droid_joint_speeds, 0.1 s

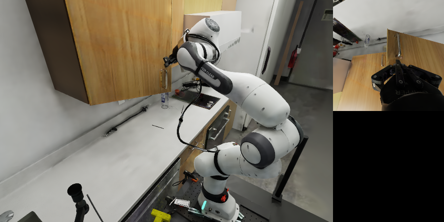R joints -26 -53 3 -125 11 123 -10, 386 -115 852, 75 -19 -63, 25 97 0, 0. Camera -177 670 1145, 50 -70 -51, -81 -58 0

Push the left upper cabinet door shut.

[0.15, 0.42, -0.14, 0.23, 0.06, 0.17, -0.21, 1.00]
